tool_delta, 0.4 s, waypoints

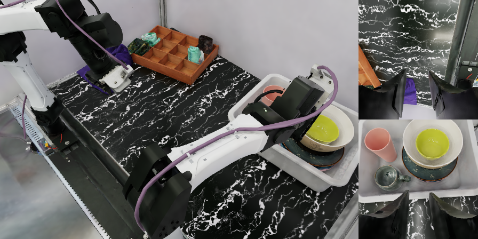R 301 557 470, 59 50 63, 71 6 -71, 30. L -184 552 590, 38 92 -8, -69 23 -69, 33. Camera 823, 0 76 65, 100 0 0

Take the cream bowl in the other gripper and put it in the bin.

R489494498500499492499 L500500500500500500499
